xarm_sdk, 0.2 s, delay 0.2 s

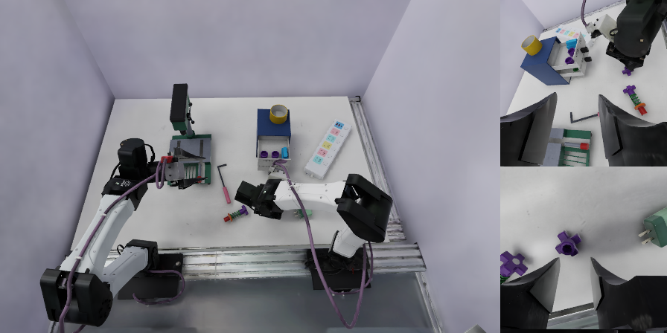R 171 -89 49, 47 -16 -87, -28 -96 3, 39. L 225 120 256, 18 -97 -14, -90 -11 -41, 55. Camera -184 -2 954, 51 -2 -86, -3 -100 1
right.set_servo_cartesian([171.4, -88.8, 49.0, 178.3, -29.7, -15.5])
right.set_gripper_position(385)
left.set_servo_cartesian([224.6, 120.3, 256.5, -109.1, -64.0, -152.1])
left.set_gripper_position(542)

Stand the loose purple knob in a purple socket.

right.set_servo_cartesian([183.8, -84.7, 37.0, 179.5, -29.9, -15.1])
right.set_gripper_position(383)
left.set_servo_cartesian([224.7, 120.3, 256.6, -109.0, -63.9, -152.3])
left.set_gripper_position(550)
